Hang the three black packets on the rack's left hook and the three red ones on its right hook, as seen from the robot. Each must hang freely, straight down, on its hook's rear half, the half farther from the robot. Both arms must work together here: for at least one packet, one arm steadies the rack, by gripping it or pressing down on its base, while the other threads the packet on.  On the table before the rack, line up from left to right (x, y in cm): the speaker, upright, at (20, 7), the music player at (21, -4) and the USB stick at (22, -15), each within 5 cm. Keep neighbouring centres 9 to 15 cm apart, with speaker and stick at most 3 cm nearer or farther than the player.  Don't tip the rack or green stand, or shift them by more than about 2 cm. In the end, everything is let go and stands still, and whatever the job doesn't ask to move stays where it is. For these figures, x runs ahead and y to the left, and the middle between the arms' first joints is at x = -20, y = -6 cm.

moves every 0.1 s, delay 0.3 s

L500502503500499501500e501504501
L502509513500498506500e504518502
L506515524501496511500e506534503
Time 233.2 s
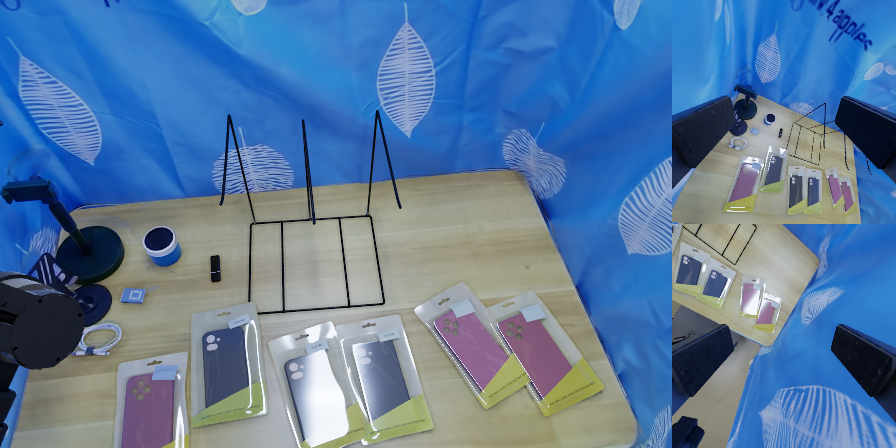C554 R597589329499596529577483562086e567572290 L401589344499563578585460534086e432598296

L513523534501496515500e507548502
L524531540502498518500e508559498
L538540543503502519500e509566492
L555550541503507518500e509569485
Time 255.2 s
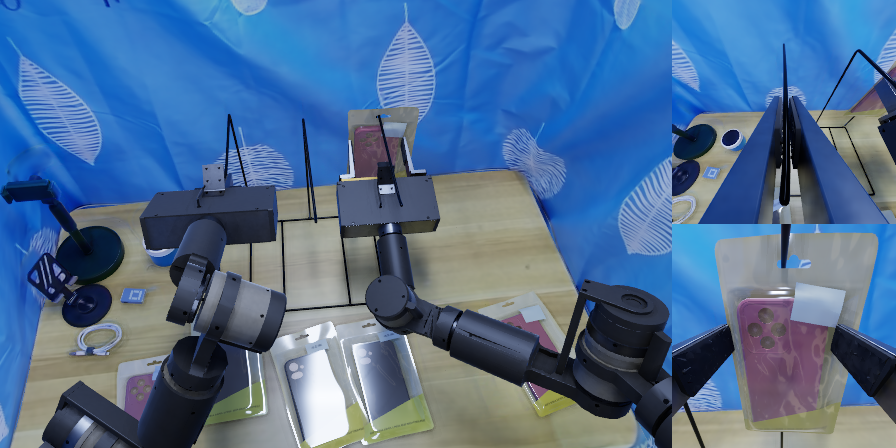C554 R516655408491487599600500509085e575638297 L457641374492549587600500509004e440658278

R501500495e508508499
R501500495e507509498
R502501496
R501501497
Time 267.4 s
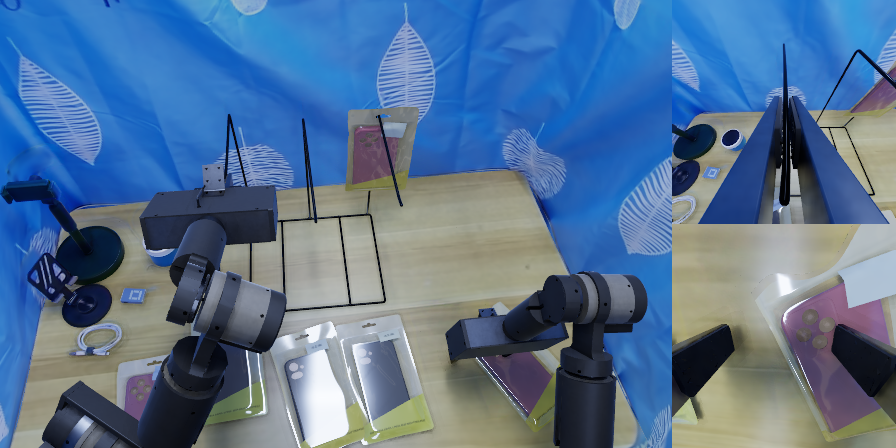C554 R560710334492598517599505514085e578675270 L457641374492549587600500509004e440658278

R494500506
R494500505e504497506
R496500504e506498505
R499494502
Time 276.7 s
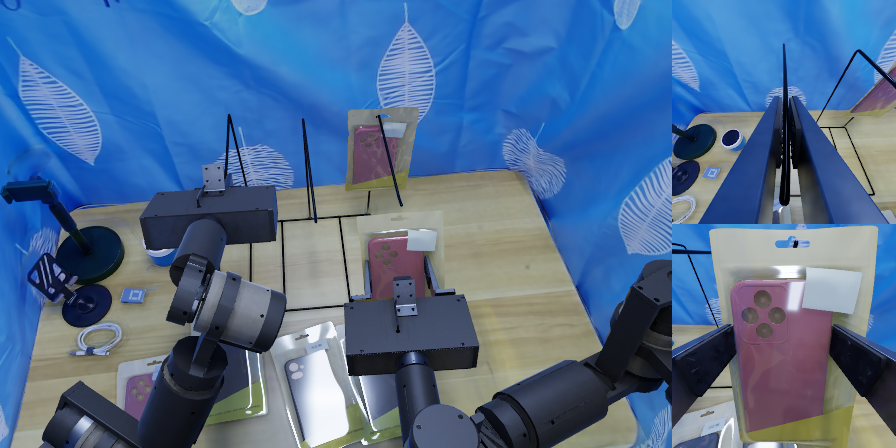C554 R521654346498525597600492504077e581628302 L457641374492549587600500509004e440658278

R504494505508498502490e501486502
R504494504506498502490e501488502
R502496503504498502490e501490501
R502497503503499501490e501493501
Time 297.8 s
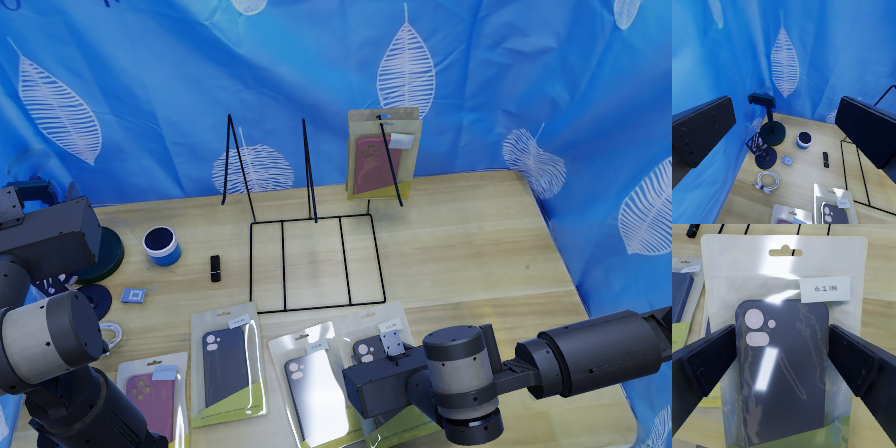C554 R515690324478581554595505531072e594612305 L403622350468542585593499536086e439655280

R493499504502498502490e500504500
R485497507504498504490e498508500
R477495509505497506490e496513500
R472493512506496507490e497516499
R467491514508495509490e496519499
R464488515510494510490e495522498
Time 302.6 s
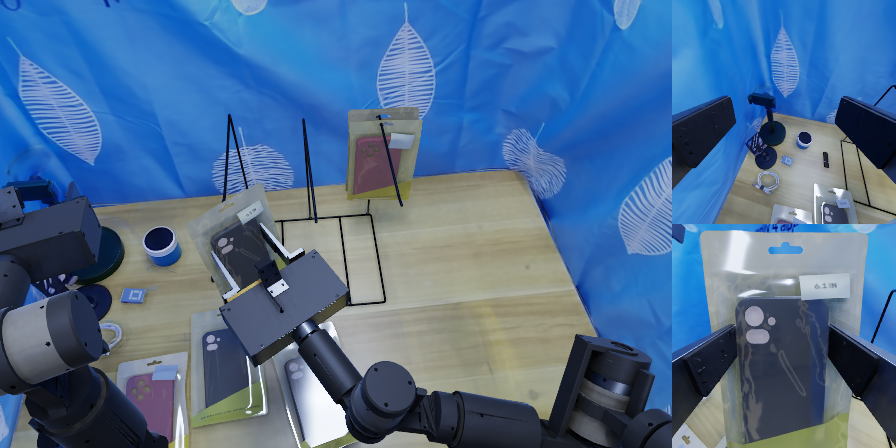C554 R462652354440496580580500560072e576656287 L403622350468542585593499536086e439655280

R498499502
R498499502
R498499501
R498500501
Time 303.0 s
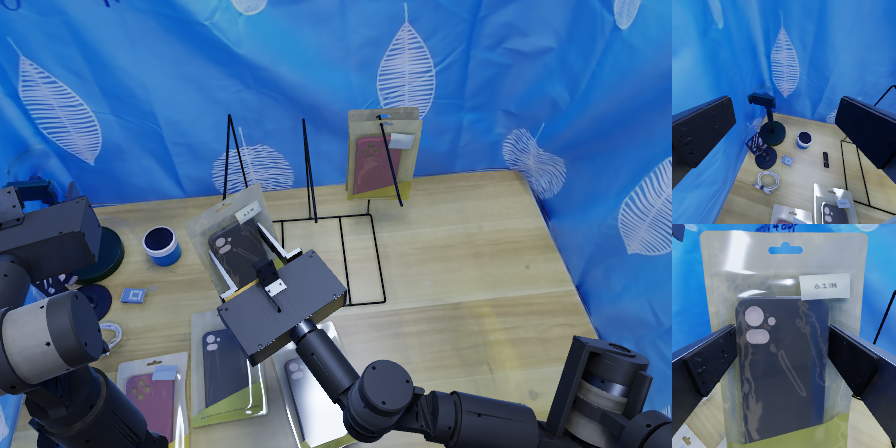C554 R461652354440496580580500560072e575656287 L403622350468542585593499536086e439655280

hold
hold
hold
hold
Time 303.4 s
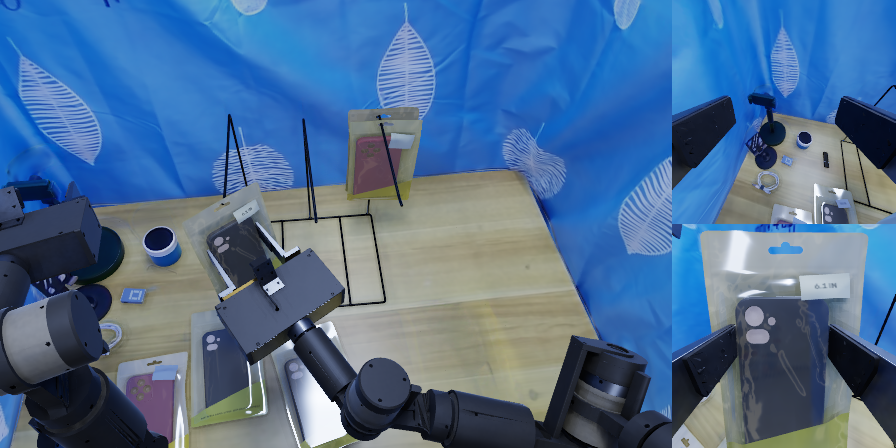C554 R460652355440497580580500560072e574656287 L403622350468542585593499536086e439655280

R500501502
R500501504
R500501504
R500501503
R500502502
R500502502
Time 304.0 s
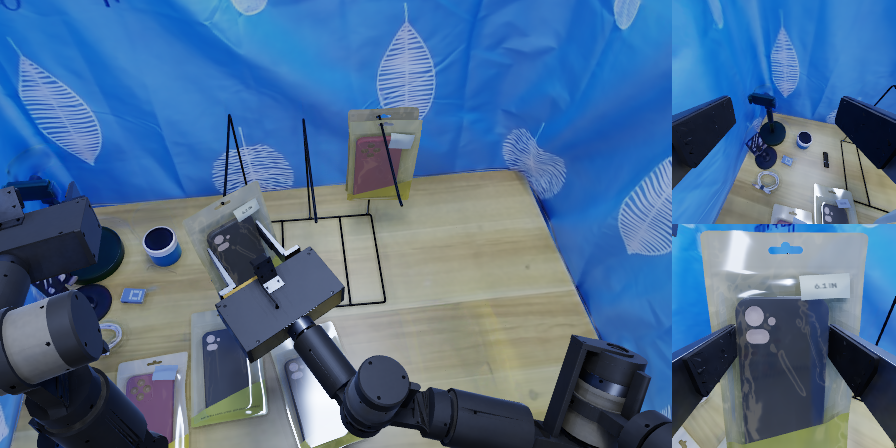C554 R460653356440497580580500560072e574656287 L403622350468542585593499536086e439655280

R500502503
R500502503
R500501502
R500501502
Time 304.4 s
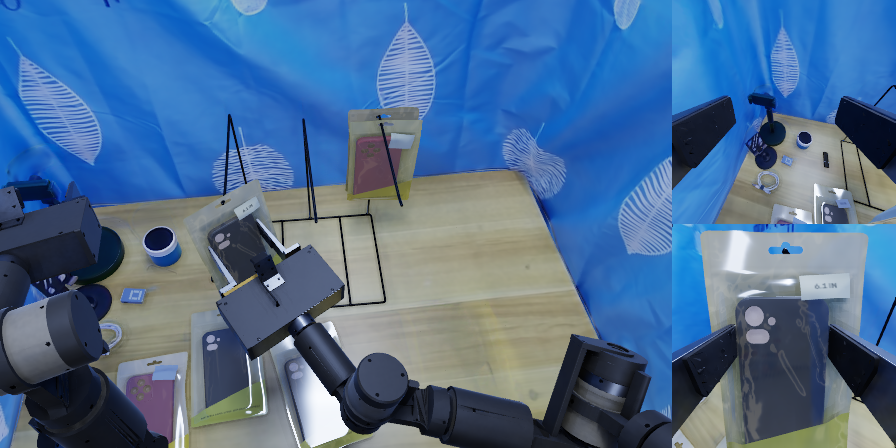C554 R460653357440497580580500560072e574656287 L403622350468542585593499536086e439655280

R500501502
R500501502
R500501502
R500501502
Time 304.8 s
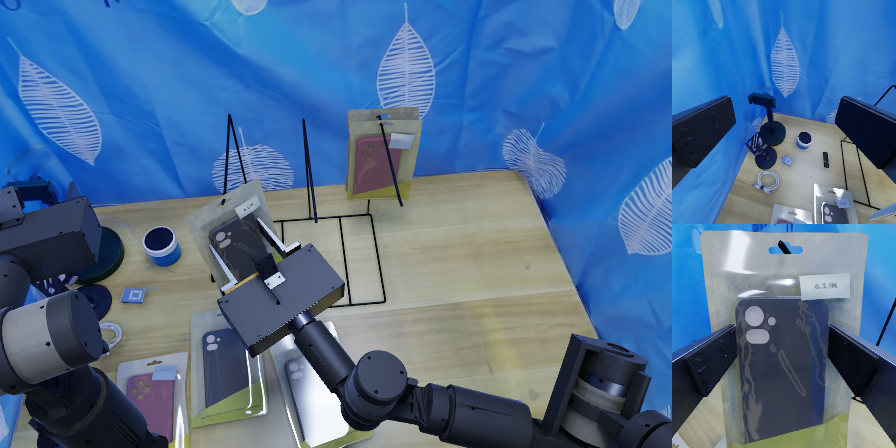C554 R460654358440497580580500560072e574656287 L403622350468542585593499536086e439655280

R500501502
R500501502
R500501502
R500500502
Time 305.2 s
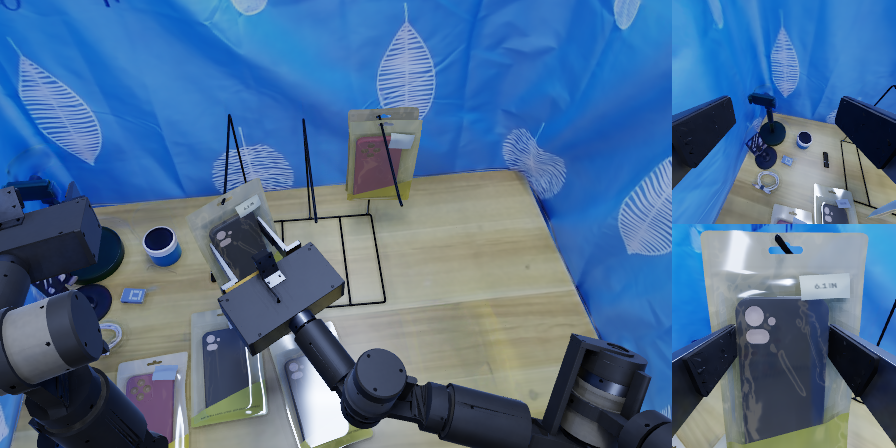C554 R460654359440497580580500560072e574656287 L403622350468542585593499536086e439655280

R500500502
hold
hold
hold
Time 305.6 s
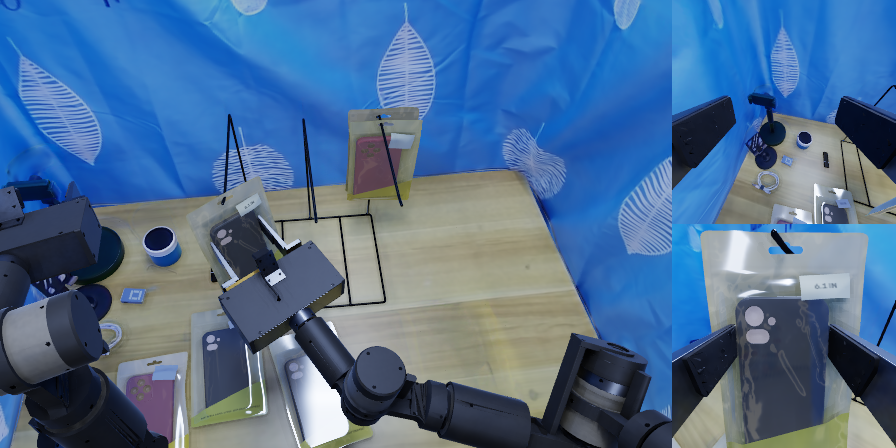C554 R460655360440497580580500560072e574656287 L403622350468542585593499536086e439655280

hold
R500502504
R501503508
R500502511
R500501513
R500501514
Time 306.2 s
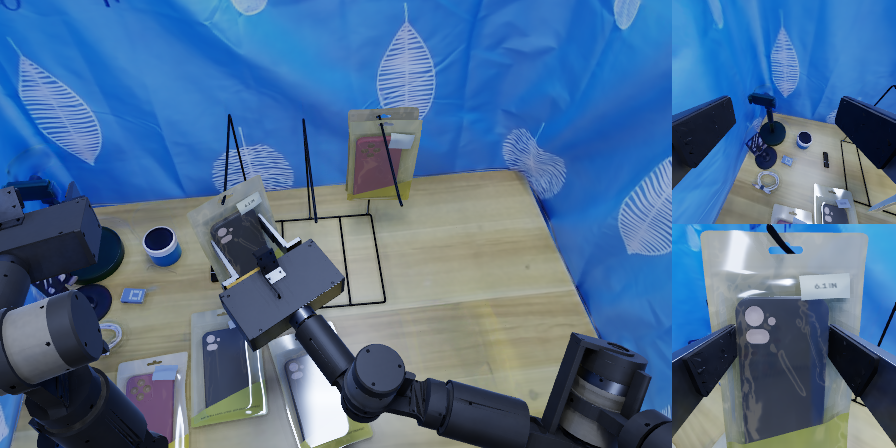C554 R461655361440496580580500560072e573656287 L403622350468542585593499536086e439655280

R499501514
R499501514501500500490
R500501514
R500501510
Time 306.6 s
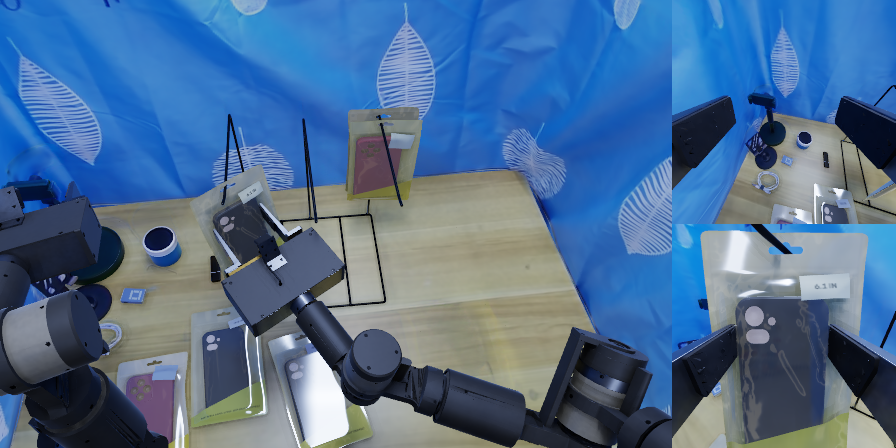C554 R460655367440496580580499560072e572654288 L403622350468542585593499536086e439655280

R500500510
R499500513
R499501514
R499501512
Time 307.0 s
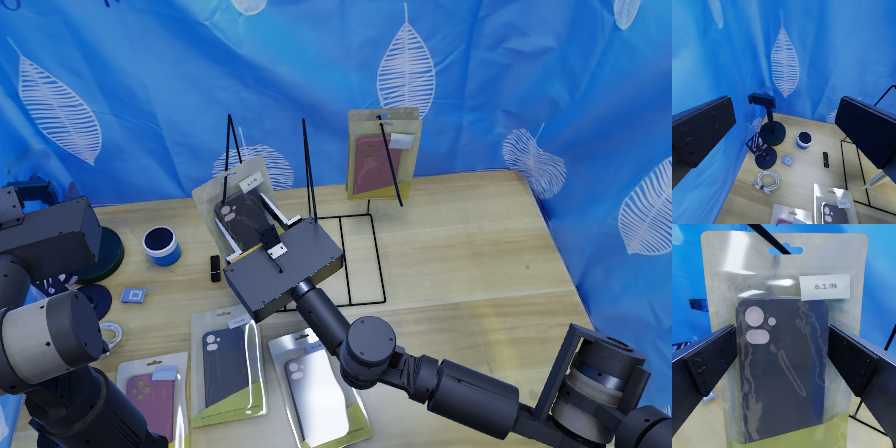C554 R460655372440495580580499560072e570653288 L403622350468542585593499536086e439655280

R499500511
R499500510501500501490
R499500509e491500496
R498501507
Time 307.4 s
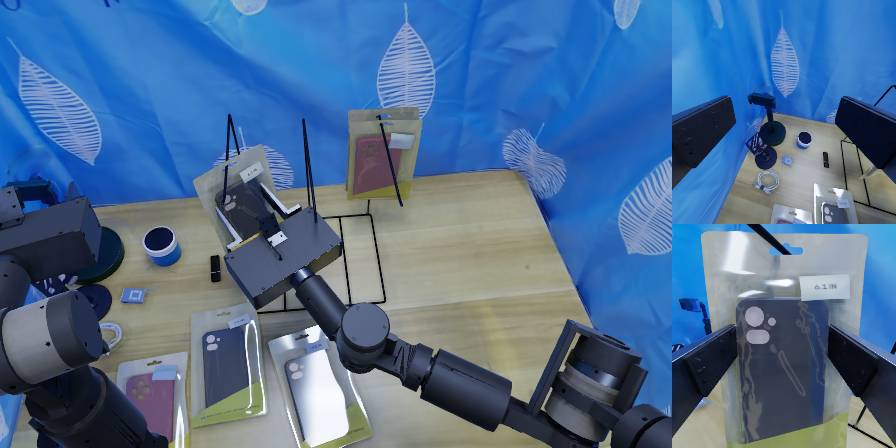C554 R460656377440495580580499560072e567651288 L403622350468542585593499536086e439655280

R499500504
R500499501500500500514
R500500500500500500514
R500500500500500499506
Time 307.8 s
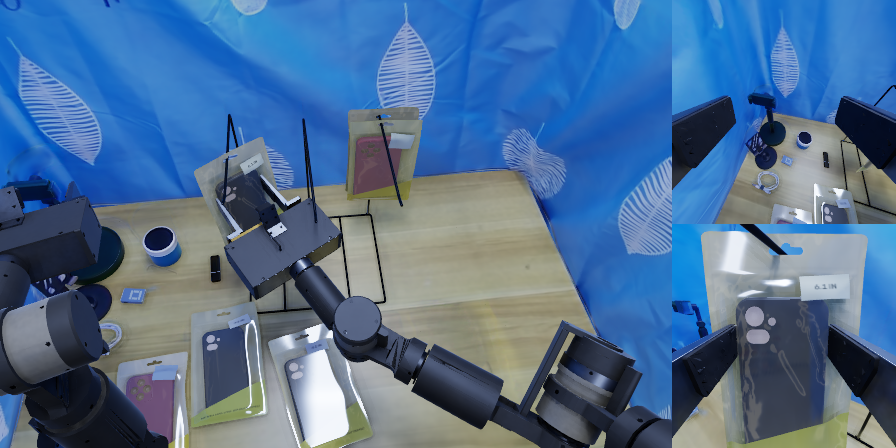C554 R459656381440494580580499560072e564650287 L403622350468542585593499536086e439655280

hold
hold
hold
R502500498
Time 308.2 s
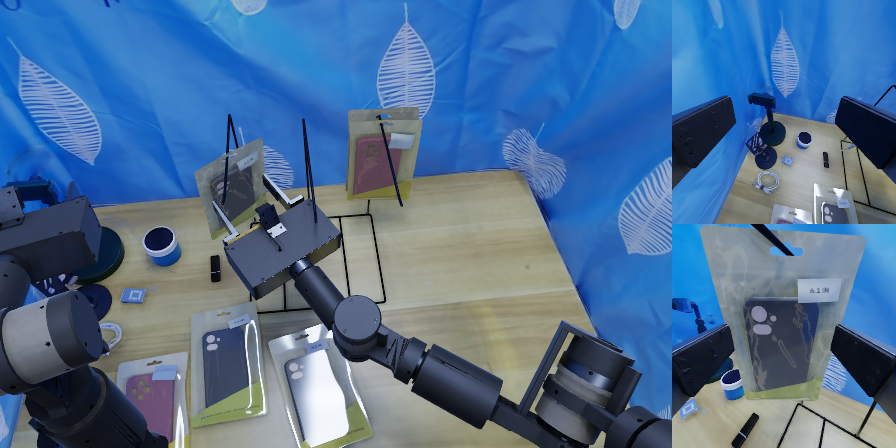C554 R459656381440495580580499560085e564650287 L403622350468542585593499536086e439655280

R503500496
R504501495
R504501495
R503501496
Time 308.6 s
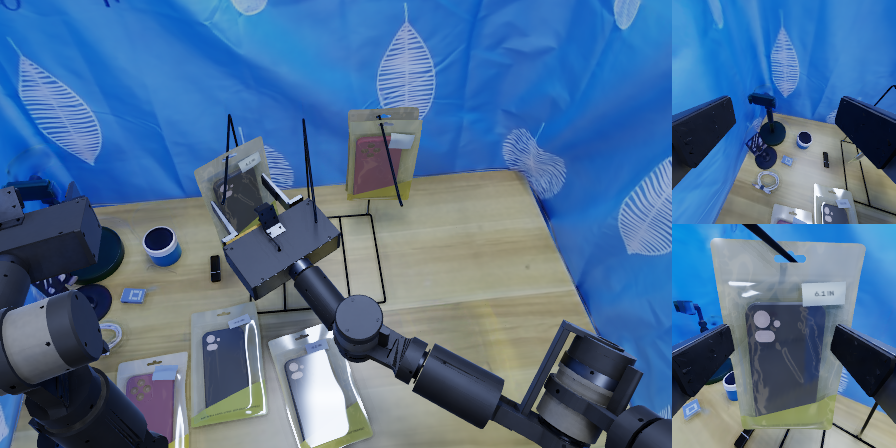C554 R459655380440494580580499560085e565650287 L403622350468542585593499536086e439655280

R503500497
R502500498
R504497495
R506494491
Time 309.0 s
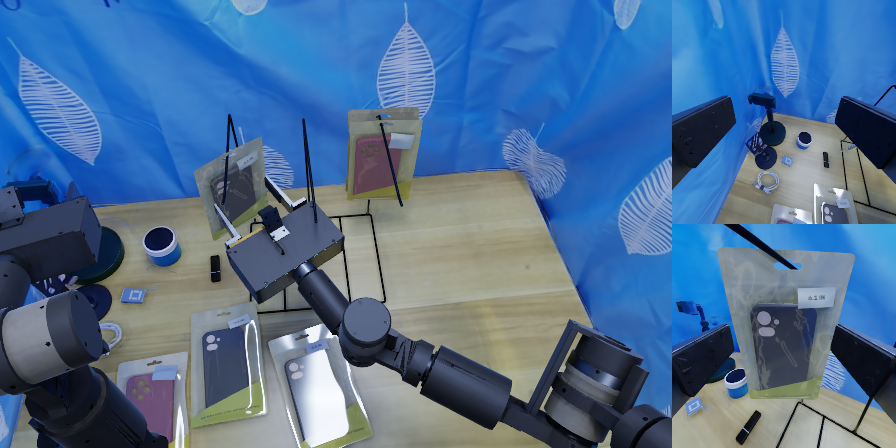C554 R461655378440494580580499560085e568651288 L403622350468542585593499536086e439655280

R506496493
R503499498
hold
hold
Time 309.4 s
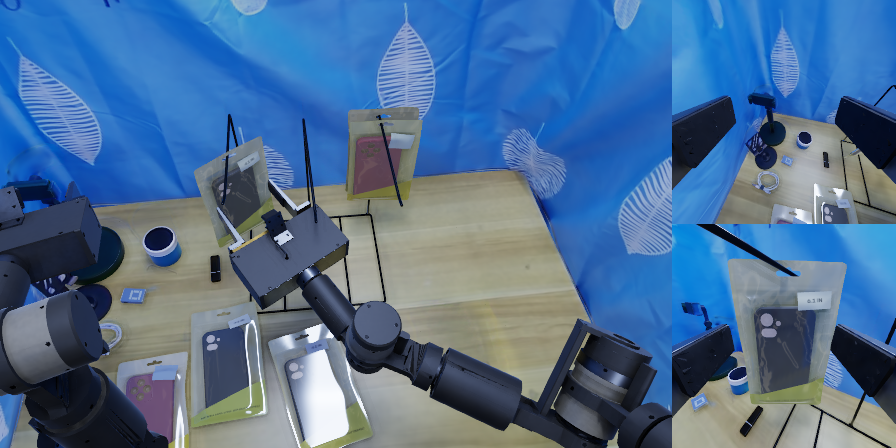C554 R462654376440494580580500560085e571652289 L403622350468542585593499536086e439655280

hold
Re500500500
R501501501498501501500e500499500
R503502502496503502500e499497502
R504503502494504502500e498494503
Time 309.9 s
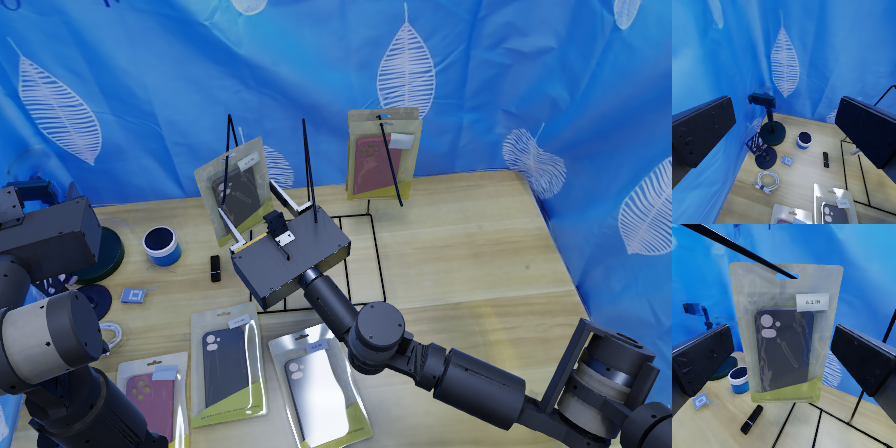C554 R463654375440494580580500560085e572652290 L403622350468542585593499536086e439655280

R505506502491504502500e498493504
R505510502489505501500e498491505
R506513501488506501500e496489505
R506517497486506500500e496488505
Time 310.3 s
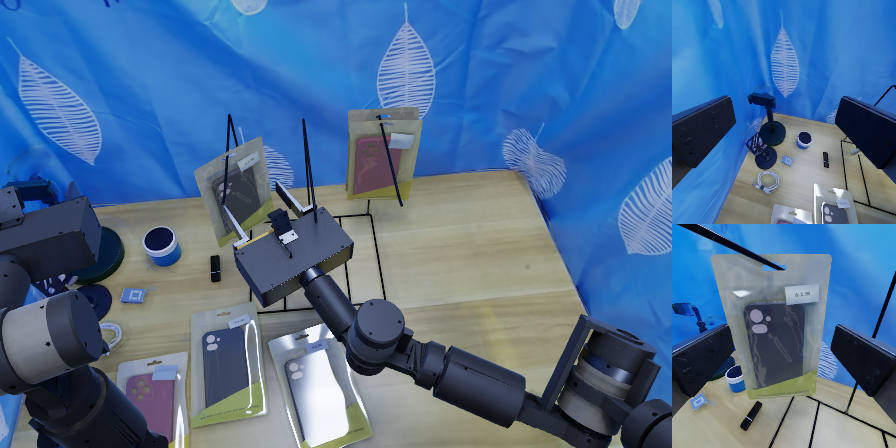C554 R465655377444499583582505556085e572650290 L403622350468542585593499536086e439655280

R507521493485506499500e496487505
R506525489483506498500e496486505
R506529484482505496500e495486505
R507531478481504494500e496485505
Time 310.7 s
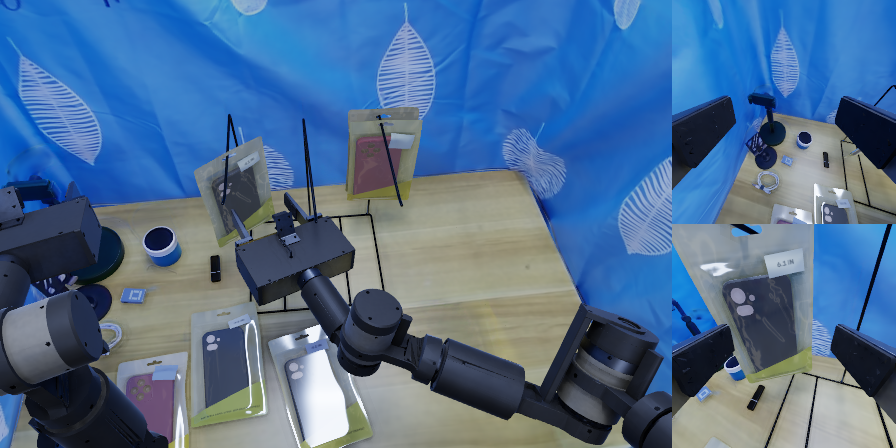C554 R468662376451515586587515547085e571646293 L403622350468542585593499536086e439655280

R509533472481504493500e496484505
R509533466480503492500e496484504
R511532462480501490500e496485504
R513530458480500489500e496485504
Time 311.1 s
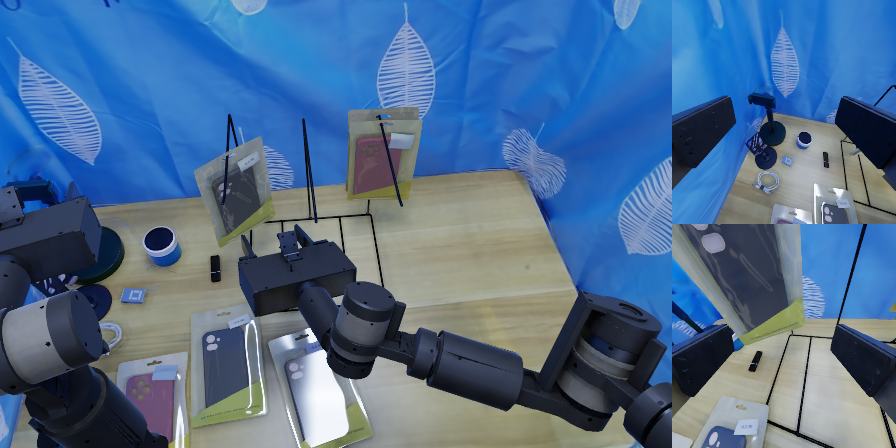C554 R471674369460541582591519536085e569640295 L403622350468542585593499536086e439655280

R515528455481500489500e496485503
R516524454482499489500e496486502
R517519455484498488500e496487502
R517515457485497489500e496488501
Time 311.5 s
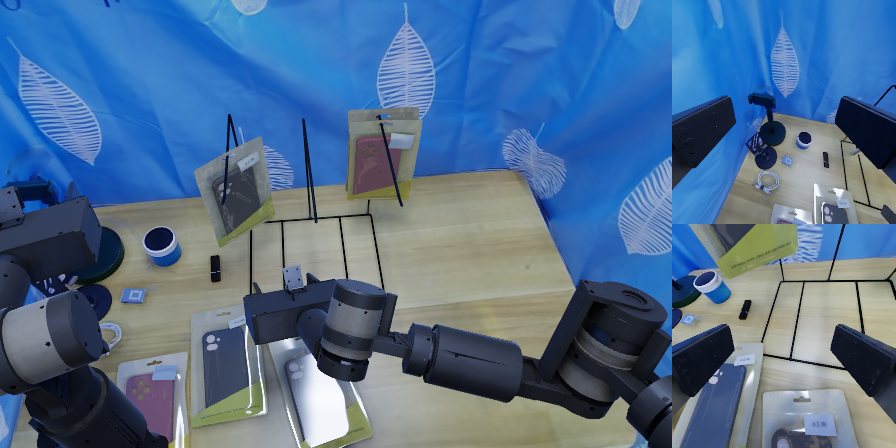C554 R476688352469568566595515529085e567633296 L403622350468542585593499536086e439655280

R516512460486497490500e497489501
R516509466489498491500e497491501
R513505472491498493500e498493501
R510503479493498495500e499495501
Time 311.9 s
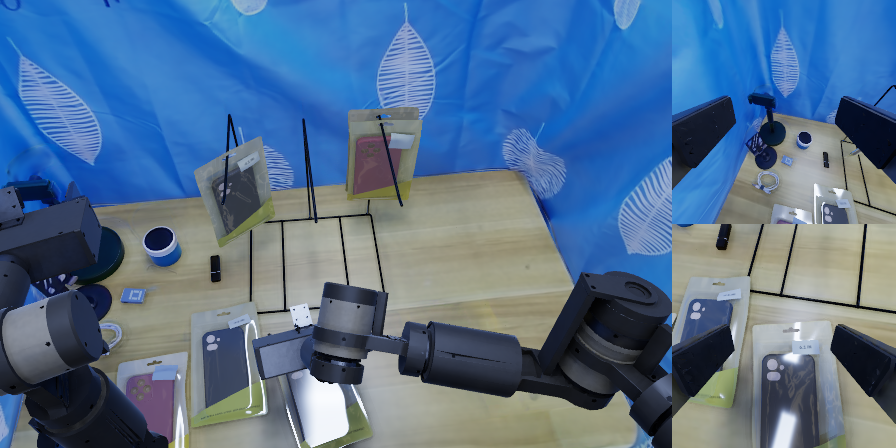C554 R483695334480586548595506529085e566628297 L403622350468542585593499536086e439655280

R506502487496499497500e499497500
R502501494e499499500
hold
hold
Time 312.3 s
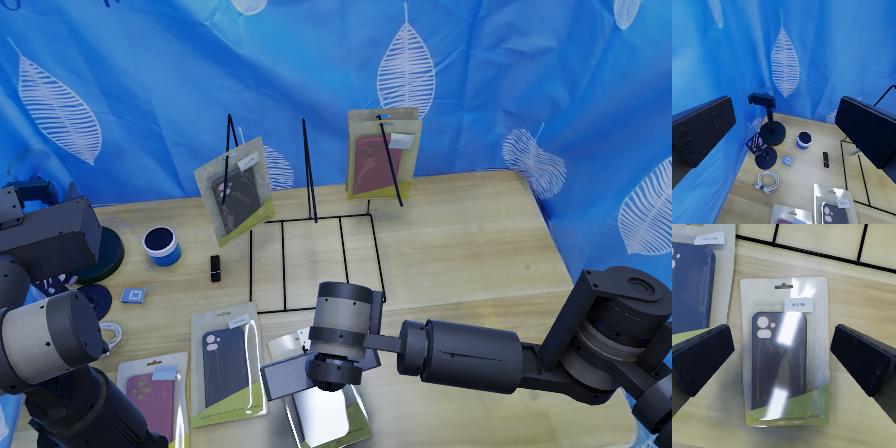C554 R489698324488592537595500531085e565625297 L403622350468542585593499536086e439655280

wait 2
R499506500
R498512501
R497513502
R496513502
